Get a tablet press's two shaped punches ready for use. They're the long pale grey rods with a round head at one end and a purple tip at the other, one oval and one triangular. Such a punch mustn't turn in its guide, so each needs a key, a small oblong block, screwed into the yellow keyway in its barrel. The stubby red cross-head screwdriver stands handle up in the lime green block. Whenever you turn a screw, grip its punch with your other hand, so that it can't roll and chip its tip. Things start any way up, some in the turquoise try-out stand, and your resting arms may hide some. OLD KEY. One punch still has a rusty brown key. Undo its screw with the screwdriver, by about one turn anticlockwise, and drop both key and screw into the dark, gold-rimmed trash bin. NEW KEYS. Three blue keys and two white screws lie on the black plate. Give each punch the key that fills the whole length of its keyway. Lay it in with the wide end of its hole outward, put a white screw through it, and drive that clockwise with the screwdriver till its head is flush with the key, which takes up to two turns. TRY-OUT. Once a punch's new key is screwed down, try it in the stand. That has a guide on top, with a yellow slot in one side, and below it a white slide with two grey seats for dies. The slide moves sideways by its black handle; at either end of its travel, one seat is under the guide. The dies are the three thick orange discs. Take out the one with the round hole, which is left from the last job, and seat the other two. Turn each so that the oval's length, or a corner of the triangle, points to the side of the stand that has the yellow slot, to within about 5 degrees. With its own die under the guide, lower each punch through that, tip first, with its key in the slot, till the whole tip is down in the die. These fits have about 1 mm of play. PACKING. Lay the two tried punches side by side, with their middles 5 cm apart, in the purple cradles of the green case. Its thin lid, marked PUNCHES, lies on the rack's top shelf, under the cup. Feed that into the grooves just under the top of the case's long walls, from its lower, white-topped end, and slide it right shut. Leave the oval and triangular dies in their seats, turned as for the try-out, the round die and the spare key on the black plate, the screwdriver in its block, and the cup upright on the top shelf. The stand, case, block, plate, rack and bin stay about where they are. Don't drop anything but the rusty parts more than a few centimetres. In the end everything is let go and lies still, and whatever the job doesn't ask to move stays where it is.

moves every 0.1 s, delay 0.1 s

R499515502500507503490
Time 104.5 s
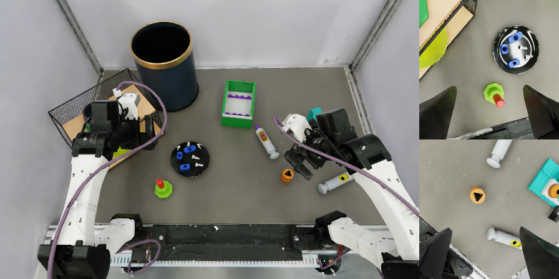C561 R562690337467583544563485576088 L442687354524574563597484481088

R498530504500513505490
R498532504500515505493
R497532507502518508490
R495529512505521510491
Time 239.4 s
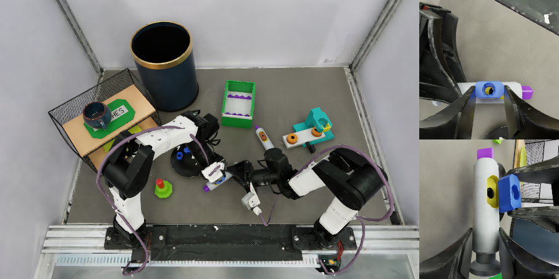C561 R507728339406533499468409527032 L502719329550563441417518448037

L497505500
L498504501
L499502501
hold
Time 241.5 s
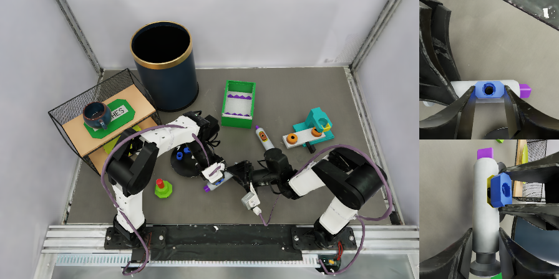C561 R508729339406534499467410528032 L501723330548564440416515448037

R499498499 L499503500
R499498499 L499502499
R498497499 L499502499
R498497499 L499502499
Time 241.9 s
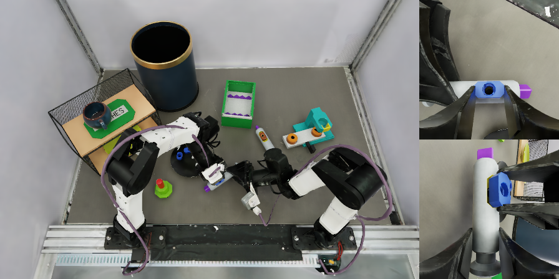C561 R508729339406535500466410529032 L502724330549564441416516448037

R498496499
R498496499
R498496499 L499501500499499501514
R498496499 L499501500499500501510
R498496499 L499501500499500501509
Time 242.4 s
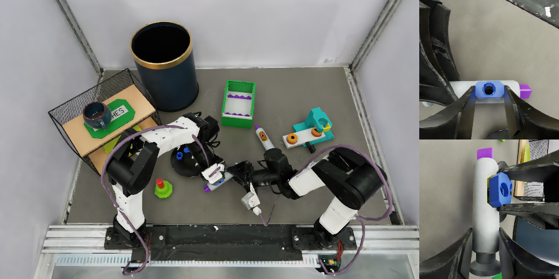C561 R508729339406535500466410529032 L502724330549564441416516448046

R498496500
R498496500
R498496500
R498496500
R498496500
R498496500
R498496501
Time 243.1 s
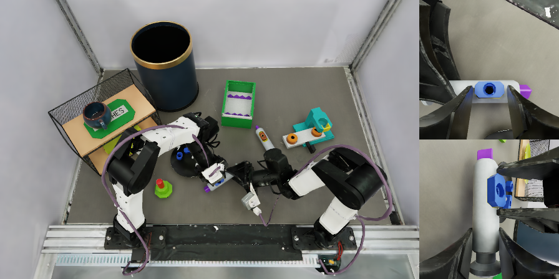C561 R508729339406535499466411529032 L501724330549563440416515448046

R499496501
R499496501
R499496501
R499497501
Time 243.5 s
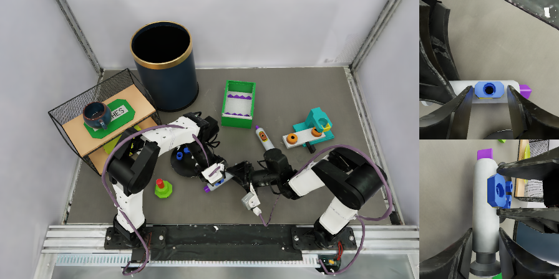C561 R508729339406535499466410529032 L501724330549563440416515448046

R499497501
R499497501
R499497501
R499497501
R499498500
R499498500
R499498501
R499498500
R499498500
R499498500 L500486496501499500500
R499498500 L500472492501498500500
R499498501 L495464498501491503500
L490459505501484505500
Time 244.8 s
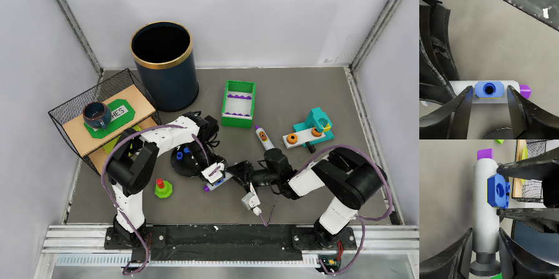C561 R507727339405532499469408525032 L500722330549565441417514446046

R503507500497501497490 L487466512501478505495
R505513500495502494490 L487473516500475504495
R506517500494503493490 L487482520499472503494
R506517500494503493490 L488491520499472502500
